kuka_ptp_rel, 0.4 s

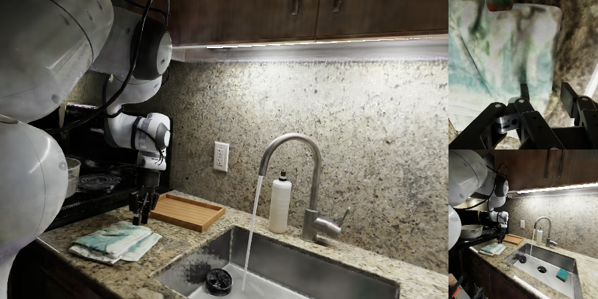R joints 18 46 13 -89 -6 118 112, 542 319 34, -26 -7 -96, 95 18 -27, 39. Camera -62 -329 440, 85 50 -18, 52 -85 8

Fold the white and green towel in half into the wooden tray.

PTP_REL {A1 -0.11, A2 0.84, A3 -0.08, A4 0.00, A5 0.14, A6 0.99, A7 -0.08}
GRIP(40.2)
